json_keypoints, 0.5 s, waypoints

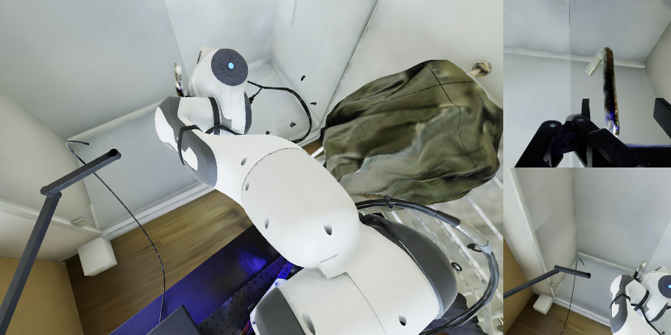R 632 -99 328, 54 6 -84, -3 100 5, 67. Camera 154 63 1000, 29 -23 -93, -62 -78 0
{"arm": {"points": [567.2, -106.6, 428.8, 633.6, -142.7, 326.0, 631.2, -56.0, 330.7]}}

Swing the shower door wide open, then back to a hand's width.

{"arm": {"points": [642.0, -103.3, 387.4, 707.6, -127.2, 283.5, 706.9, -56.4, 291.2]}}
